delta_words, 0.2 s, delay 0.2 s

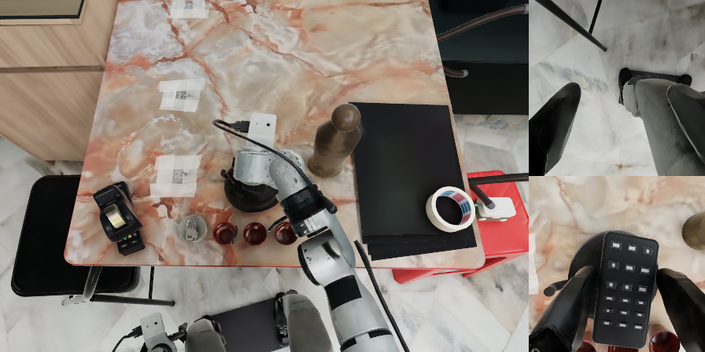R -7 633 269, 4 93 37, 100 0 -10, 47. L -252 992 -57, -18 93 33, 93 5 37, 75. Camera 1080, 0 93 36, 100 0 0

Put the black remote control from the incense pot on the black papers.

R right 23 up 29 near 2 tipaway 15 ccw 6 tipleft 8 close 45 L right 0
